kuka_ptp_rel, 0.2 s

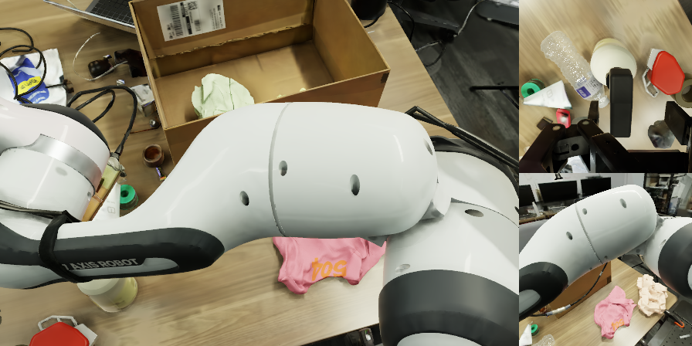R joints 36 40 26 -73 -17 110 8, 432 594 302, 0 0 -100, -81 59 0, 62. Camera 92 371 997, 48 -12 -87, -25 -97 0

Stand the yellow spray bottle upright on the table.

PTP_REL {A1 -0.10, A2 0.98, A3 -0.28, A4 -1.29, A5 -0.51, A6 1.96, A7 -0.27}
GRIP(62.5)
